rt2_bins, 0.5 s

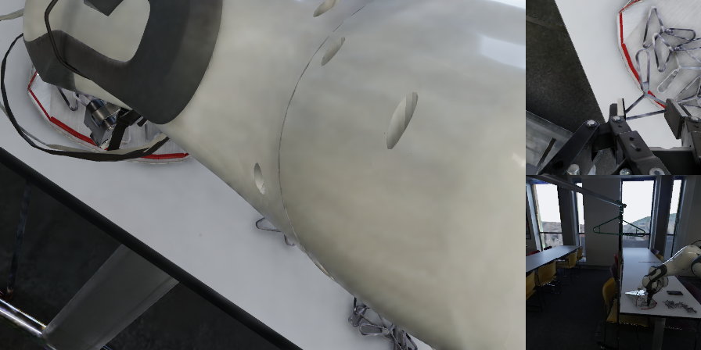R 662 -70 72, 8 -1 -100, 52 -85 6, 44. Camera 302 210 696, 38 -52 -76, -22 -85 47

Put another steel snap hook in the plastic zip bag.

0 170 125 107 128 128 129 243
